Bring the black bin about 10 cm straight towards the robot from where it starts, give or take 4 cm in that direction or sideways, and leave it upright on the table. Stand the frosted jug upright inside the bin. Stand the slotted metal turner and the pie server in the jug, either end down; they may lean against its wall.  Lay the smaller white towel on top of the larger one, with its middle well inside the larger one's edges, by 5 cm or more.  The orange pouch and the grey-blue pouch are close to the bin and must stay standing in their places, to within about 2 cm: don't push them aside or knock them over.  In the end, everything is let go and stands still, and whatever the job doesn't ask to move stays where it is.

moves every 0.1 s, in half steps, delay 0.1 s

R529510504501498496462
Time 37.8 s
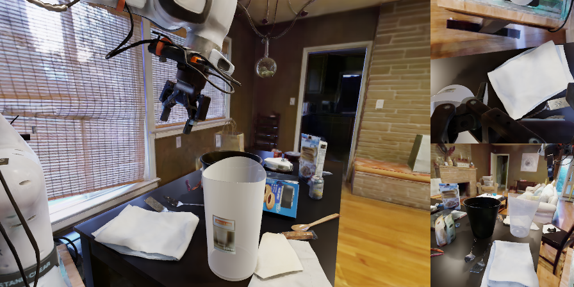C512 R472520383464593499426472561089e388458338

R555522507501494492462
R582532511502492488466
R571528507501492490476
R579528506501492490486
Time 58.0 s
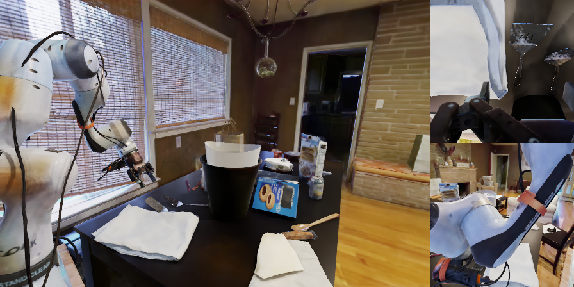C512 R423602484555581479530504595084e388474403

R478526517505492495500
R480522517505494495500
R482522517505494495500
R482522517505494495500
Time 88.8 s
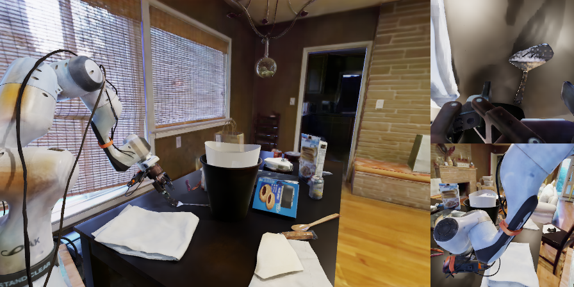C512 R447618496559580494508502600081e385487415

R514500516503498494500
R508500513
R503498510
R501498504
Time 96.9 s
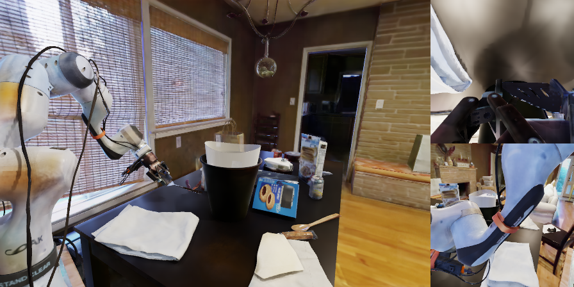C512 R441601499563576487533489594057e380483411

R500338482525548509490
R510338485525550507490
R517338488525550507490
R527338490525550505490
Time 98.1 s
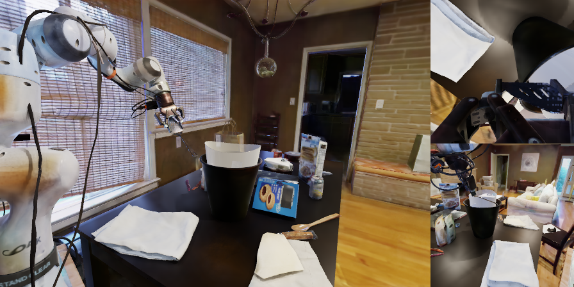C512 R457534490537590478584477549057e394467392

R628402552523536491490
R624428554521530489490
R616450555517526490490
R606466555517524490490
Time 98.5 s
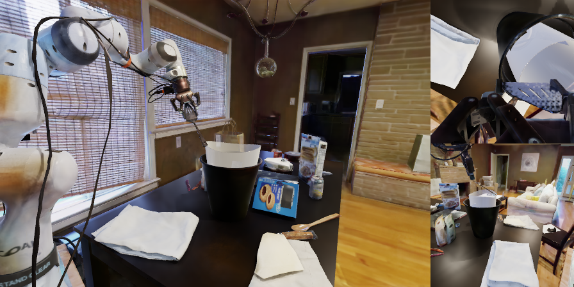C512 R474520492532593484591474532057e400470396

R577480548511518490490
R576494544513518492490
R580506538515518494490
R591514534518522496490
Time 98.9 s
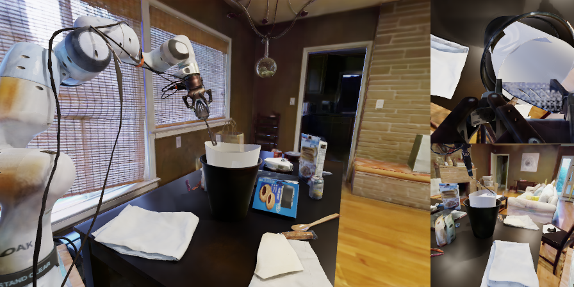C512 R487518495529595489594473521057e405474402

R579512532515518494490
R579524530518520496490
R574538528520520497490
R578552524522522499490
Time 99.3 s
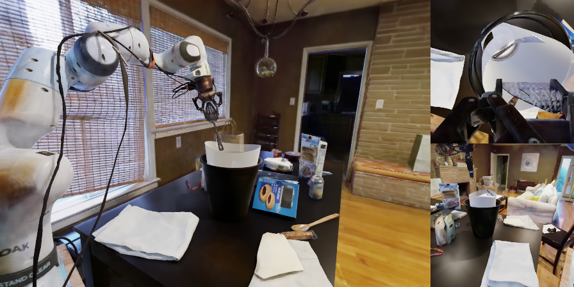C512 R497521494525597493596476512057e411477404

R563544522520520497490
R560554512518522500490
R554562509518524502490
R555572505521526503490
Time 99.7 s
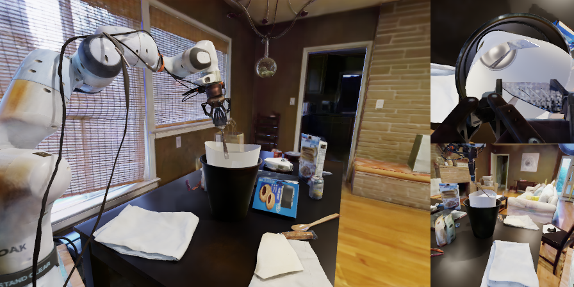C512 R507527493521598499598479502057e415478404

R545560506518522502490
R545566504516524502490
R541572505517524504490
R543580502517528506490
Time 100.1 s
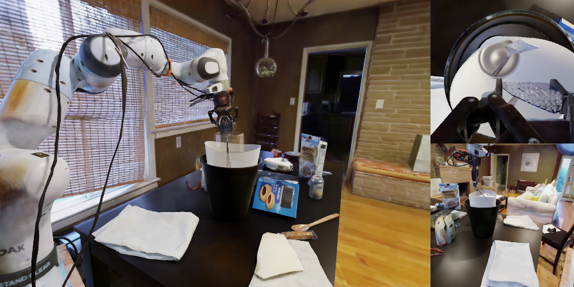C512 R513537490516599505598484492057e417479403

R537566507512524502490
R538572509510524503490
R537578517510526503490
R539590519511528505490
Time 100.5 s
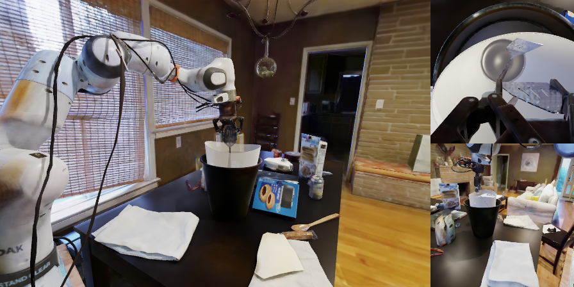C512 R517547488511599509598491483057e419480403

R537574519508524503490
R537580519504524503490
R535582524503526504490
R536592526501528504490
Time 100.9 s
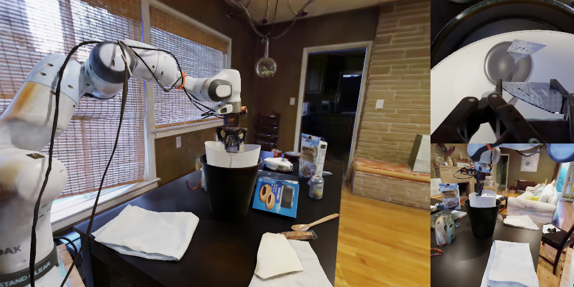C512 R520558487505599511596498473057e423483405

R536574528500524500490
R534576526499520496490
R527570523499516494490
R521566521501512494490
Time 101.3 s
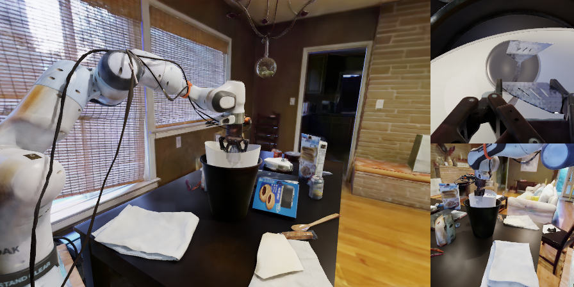C512 R522570487502599511594502466057e426487407

R518560518501510494490
R516554516501510494490
R516546512501510494490
R516532514501508494490
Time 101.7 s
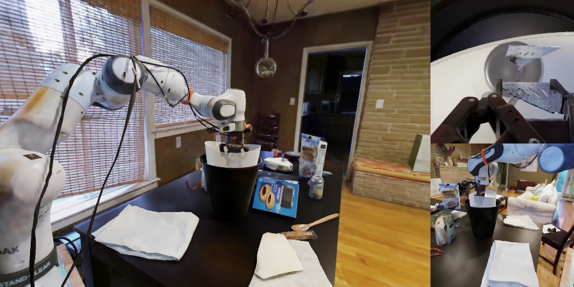C512 R522578487501599510593503464057e427490409

R516528514501508494490
R516526514501508492490
R514528512501506492490
R514530512501506492490
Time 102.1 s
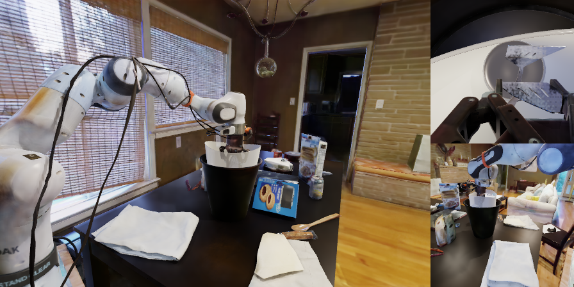C512 R522580487501599510593503463057e427491410

R514526512501506492490
R514524514501506492490
R514522514501506492490
R514518514501506492514
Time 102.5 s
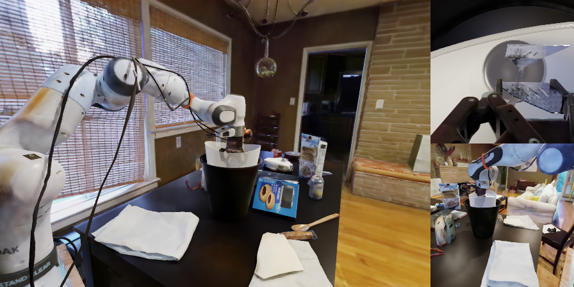C512 R522583486501599510593503462057e427491410

R514516514501506492508
R514514514501504492508
R514512514501504494500
R514512514501504494500
